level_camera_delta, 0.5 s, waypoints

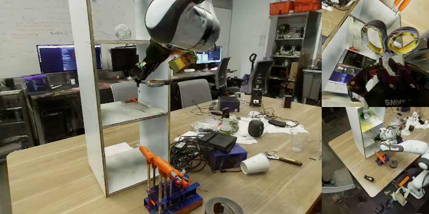R -71 113 714, -47 75 46, -53 18 -83, 20. Camera 596, 0 29 96, 100 1 0

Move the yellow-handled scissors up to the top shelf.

R521348421499509498481
